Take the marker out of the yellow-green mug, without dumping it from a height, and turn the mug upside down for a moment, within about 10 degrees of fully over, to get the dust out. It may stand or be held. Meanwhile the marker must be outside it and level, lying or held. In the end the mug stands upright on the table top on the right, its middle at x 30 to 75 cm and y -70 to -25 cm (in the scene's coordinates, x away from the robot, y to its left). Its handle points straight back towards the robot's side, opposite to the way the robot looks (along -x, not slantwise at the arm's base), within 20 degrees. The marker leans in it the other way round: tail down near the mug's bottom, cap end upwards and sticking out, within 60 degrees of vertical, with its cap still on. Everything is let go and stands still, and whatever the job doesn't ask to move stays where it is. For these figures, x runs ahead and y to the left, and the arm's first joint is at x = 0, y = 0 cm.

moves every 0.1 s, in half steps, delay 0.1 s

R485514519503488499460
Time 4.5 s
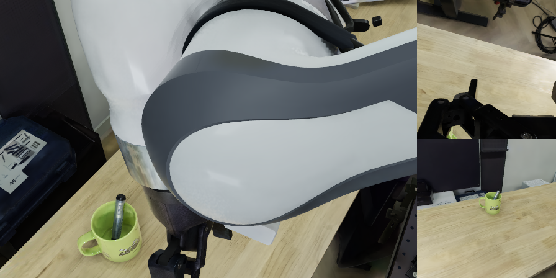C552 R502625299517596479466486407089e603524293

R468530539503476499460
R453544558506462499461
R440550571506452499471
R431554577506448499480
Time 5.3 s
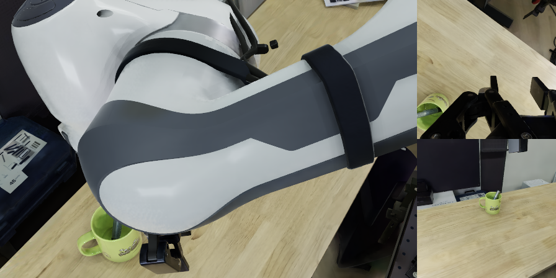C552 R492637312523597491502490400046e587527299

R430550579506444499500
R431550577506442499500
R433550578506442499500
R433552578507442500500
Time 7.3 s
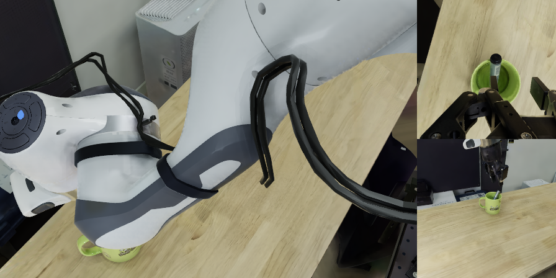C552 R461677354511594531595499469046e552551315

R483518527503484502500
R484518525502486501500
R485518523502488501500
R485516523502488501500
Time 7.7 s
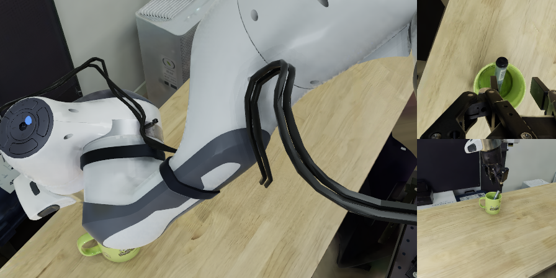C552 R460680356510594532597499475046e551552316

R483516522503488502500
R485510519503490502500
R485506516503492502500
R486502515502494501500
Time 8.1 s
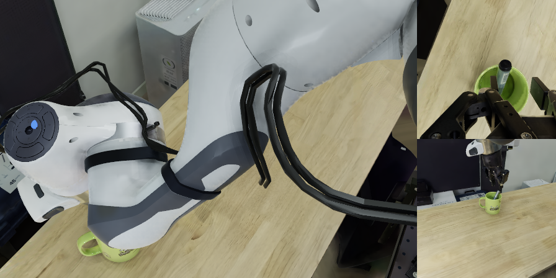C552 R460683357509594533598499478046e550553317

R487498513
R487498513
R487498513
R490500512
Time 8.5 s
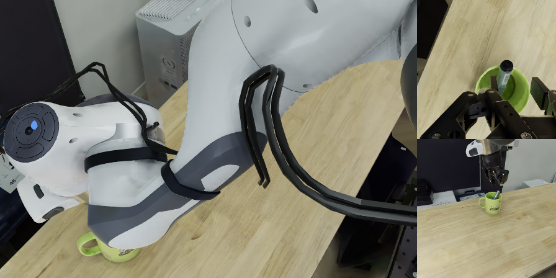C552 R459683358508594533598499479046e550554317

R492500509
R497502505
hold
hold
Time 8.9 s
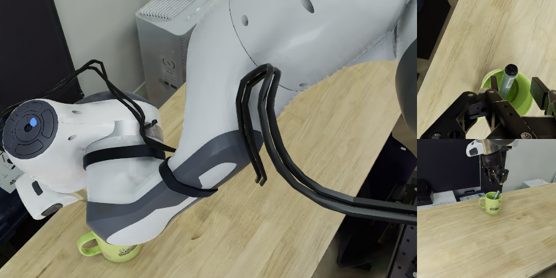C552 R458683359507594533598499480046e550554318

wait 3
R504514505500506500500
R507528512500512500500
R507538514500516500500
R506540513501516503500
R502536511501514503500
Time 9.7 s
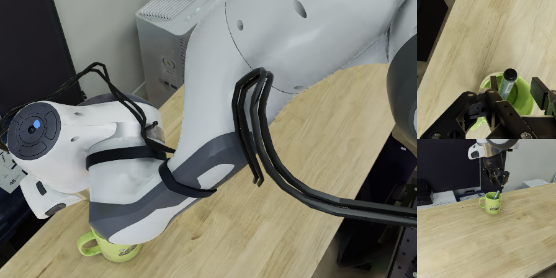C552 R459687361509594533597499477046e548556318

R500530507501512503500
R500522507501508503500
R498520506501508503500
R500518507501506503500
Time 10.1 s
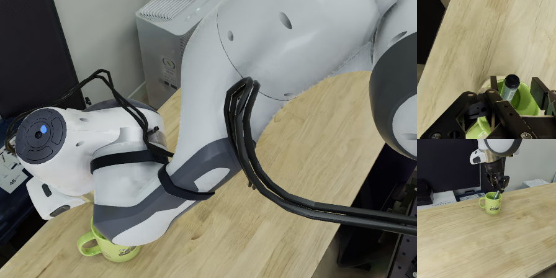C552 R460690363509594533597499476046e547558319

R500518507502506501500
R500514504502506501500
R499510502502506501500
R499506502501506503500
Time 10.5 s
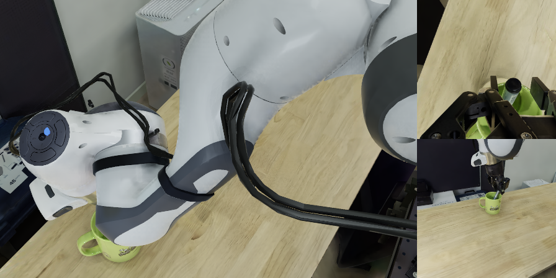C552 R460693363510594533597499475046e546560320

R499502502501506503500
hold
R500500500502504501460
R500500500502502501460
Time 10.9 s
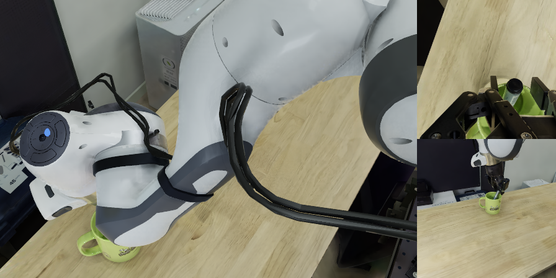C552 R460693364509594533596500473043e546560320

R500502500500502500460
R501502498500500500467
R501500498500500500477
R501502498500500500481
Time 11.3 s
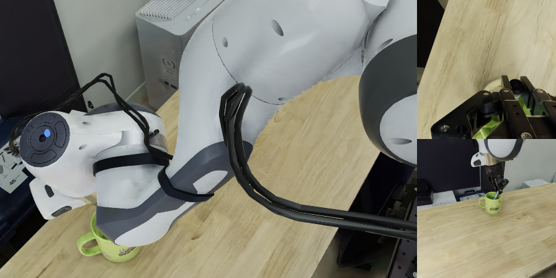C552 R460693364509594533596500473019e546560320

R501500498500500500481
R501500498500500500481
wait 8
R503470509
R506440520
R512398536497500501490
R519362548
R533348555479502503490
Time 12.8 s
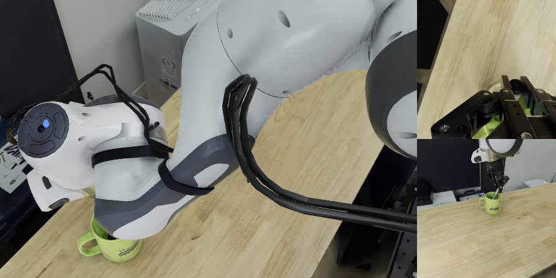C552 R459687367508594534596502472019e548558320

R546350551464506508490
R568382546456506509490
R586416544456504509490
R591446528461502508490
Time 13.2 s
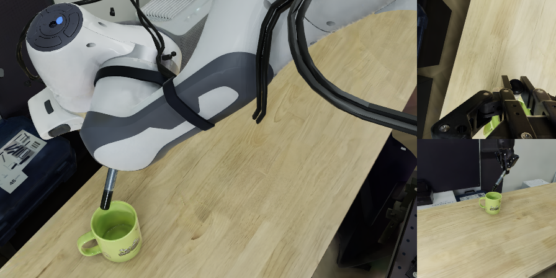C552 R463667380502598520594504466019e559549325

R593480518465500506490
R592500509467500507490
R592512509467500510490
R568508501476498508490
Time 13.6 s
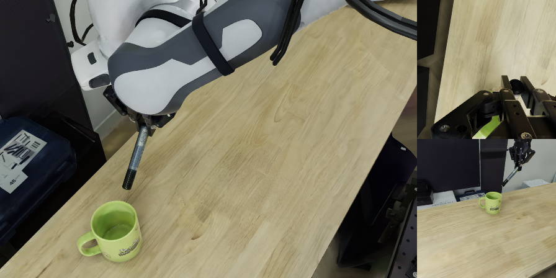C552 R474667385500600507593502463019e566546330

R565512506476498511490
R565514506475498513490
R570520510474498514490
R557512508480498513490
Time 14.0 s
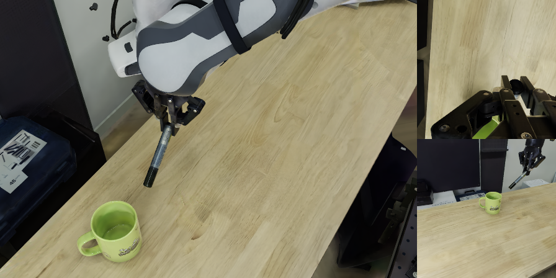C552 R484671389497600496592501460019e570545334

R553524510480498513490
R548534507477498514490
R549548508473500516490
R534540506479498515490
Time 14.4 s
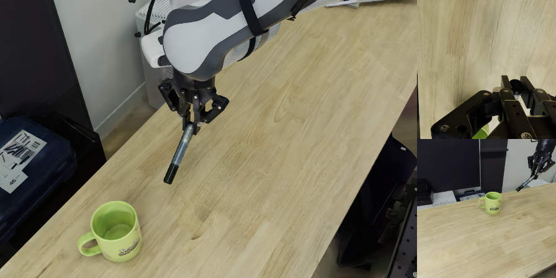C552 R494676393494599487591500458019e574546338

R531548508479498515490
R526554505477500516490
R524564506475500517490
R515548507480500516490
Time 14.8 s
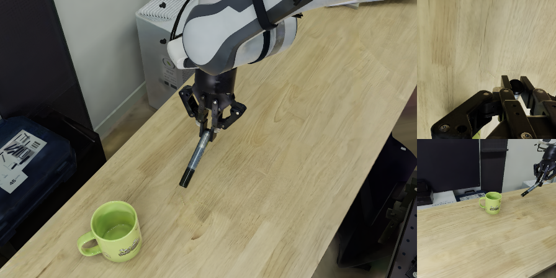C552 R502686395490597476590499456019e577551345

R510554511479500517490
R504558512478500519490
R504568512475500520490
R499552509479500517490
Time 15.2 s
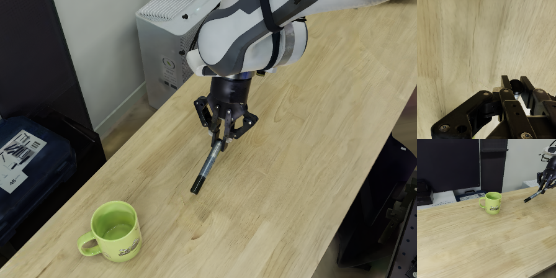C552 R507695397486594470589498454019e578556351

R495554508479500517490
R490548505479500517490
R486544503479498517490
R487538501479498517490
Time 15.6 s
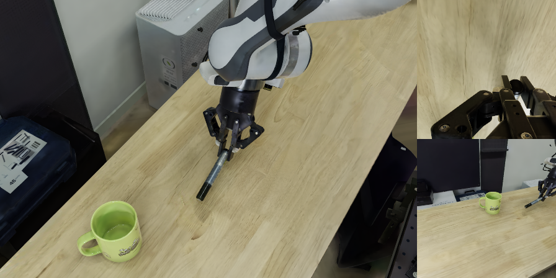C552 R510706398482592464588498452019e580564358

R487530501480498516490
R484512502483498515490
R483506501487498513490
R481500500490496512490
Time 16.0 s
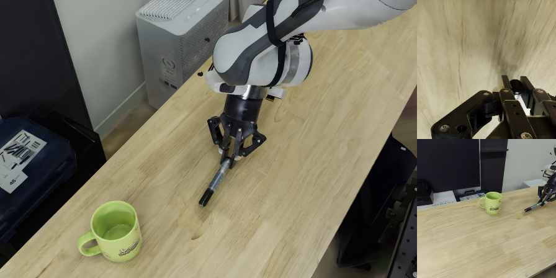C552 R511713399480589459587497451019e580571362

R481498497490496512490
R482500498491496513490
R485504497491496513490
R485508497491496513490
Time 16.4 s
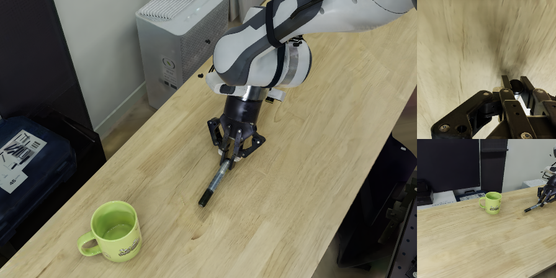C552 R511715399479588458587497451019e580573363

R485508497492496512490
R485502497492496512490
R500500500500500500490
hold
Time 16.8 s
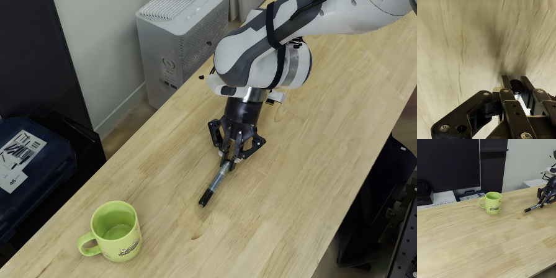C552 R511716399479588457587497451019e581574364

hold
hold
R500500500500500500527
R500500500500500500527
R500500500500498500527
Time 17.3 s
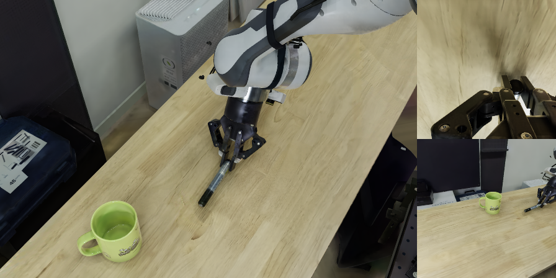C552 R511716399479588457587497450024e581574364

R500500500500498500518
R498498499500498500509
hold
hold
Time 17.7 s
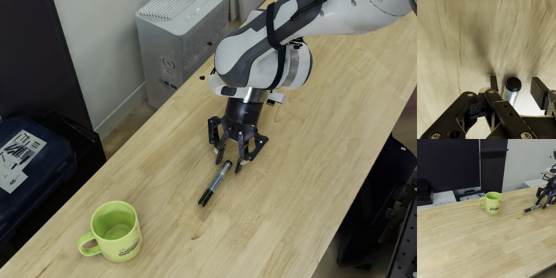C552 R512716399479588457587496450046e581574364

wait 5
R493462496503494502500
R490428493504490500500
R481392485513474501500
R479364474518460502500
R473354454521450501500
R473354439522444500500
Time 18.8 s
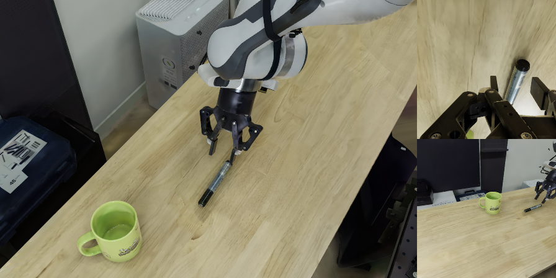C552 R507707400482591462591501459046e580568360

R467370426522442500500
R461386417522442500500
R457412415522444500500
R459432416520448499500
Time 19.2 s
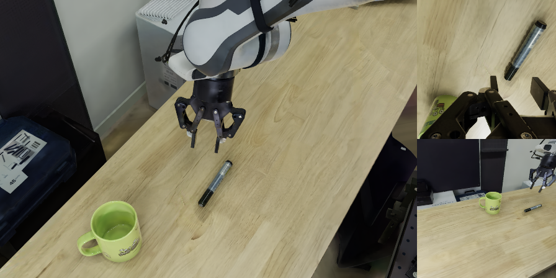C552 R498690392490595470598505483046e577556351

R468452432517456499500
R465466437516458501500
R458474440518458502500
R462478444515460503500
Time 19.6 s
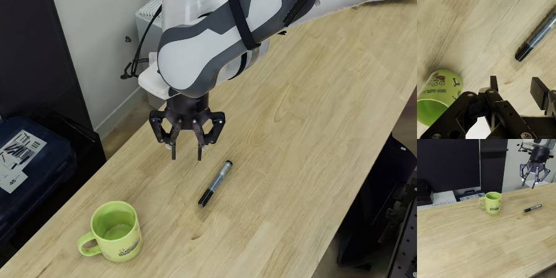C552 R489684382496597477600505504046e573552344

R455480440517460504500
R451482440518458502500
R457484446518460502500
R453490443518460502500
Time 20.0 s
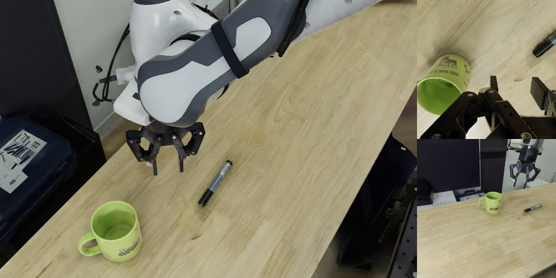C552 R480684374499599485597504522046e569551340

R456494447516462501500
R460498455515466503500
R471500467512474500500
R476506478509480501500
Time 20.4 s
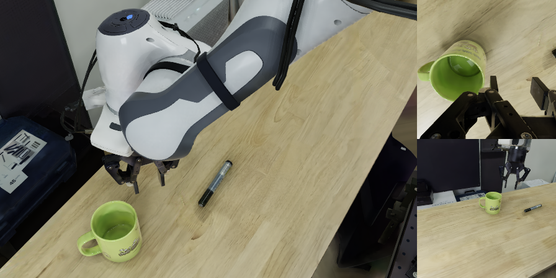C552 R473684365500600493592503539046e564551336

R481510485507484500500
R482512488506486502500
R482512491506488502500
R482510491504490500500
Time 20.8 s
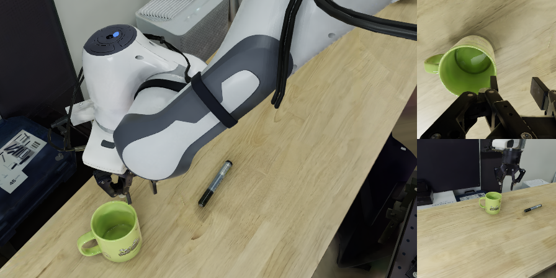C552 R470685361500600497588501547046e562552334

R483508494504490500500
R482506495504492500500
R481506497504492500500
R482504498504494500500
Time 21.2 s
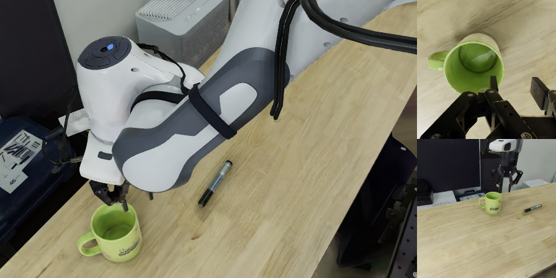C552 R468687359500600498586501551046e561553334

R486502500
R488500504
R491498506
R492498509
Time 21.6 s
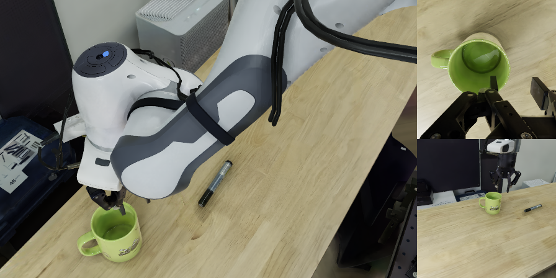C552 R467688358500600499585500553046e560553333

R493498507
R493498507
R494498506
R495500504
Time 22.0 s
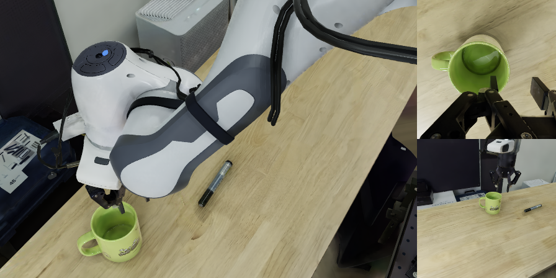C552 R466687359500600500585500553046e559553333

hold
hold
hold
hold
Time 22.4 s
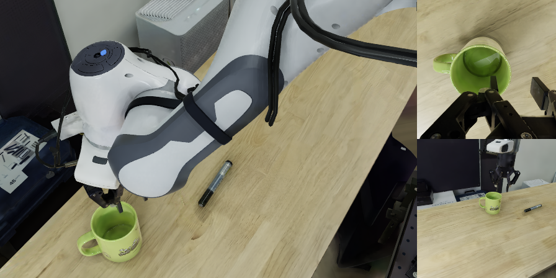C552 R466688359500600500585500553046e559554333

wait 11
R501520498
R499536497
R499550497
R495552497
R488548500
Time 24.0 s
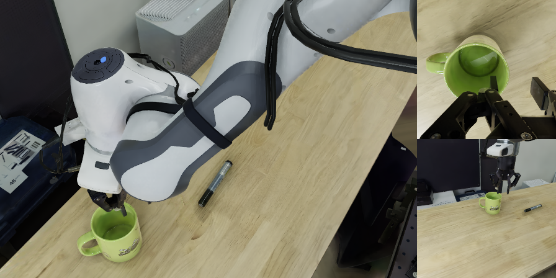C552 R468692359502600500585498553046e558556334

R486540500
R484534502
R484530502
R484528502
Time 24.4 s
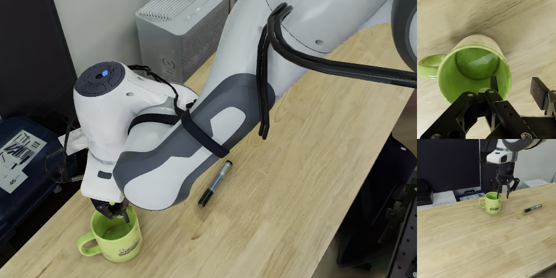C552 R468696359503600500585498553046e556558335

R484526502
R486526500
R486520500
R486516500
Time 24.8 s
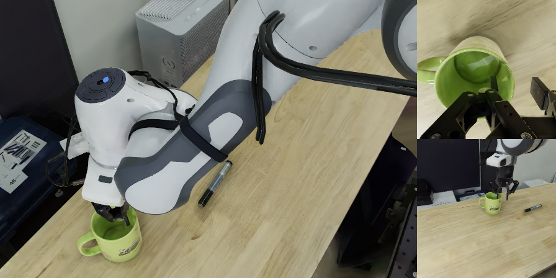C552 R467699359503600500585498553046e555560336

R487510501
R487508501
R487506501500500504460
R487506501500500504460
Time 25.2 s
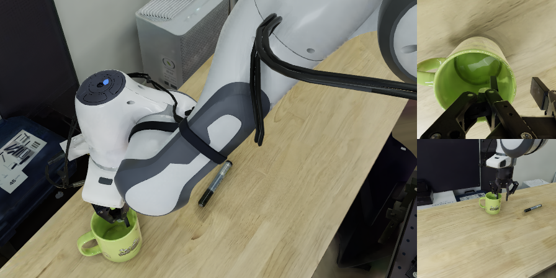C552 R467700359502600500585498553045e554561336

R490506501500500504460
R493506500501500503467
R498504499499500502477
R500500500500500500486
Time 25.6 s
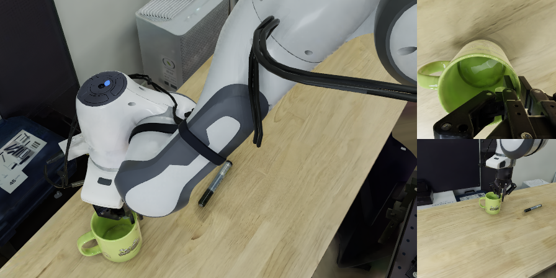C552 R466701359500600500585500552006e554562336

R501498498500500500494
R503500499500500500494
R503500499500500500494
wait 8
R504466500492504495494
R506434502485506490494
R509408504470512483494
R507386507461516479494
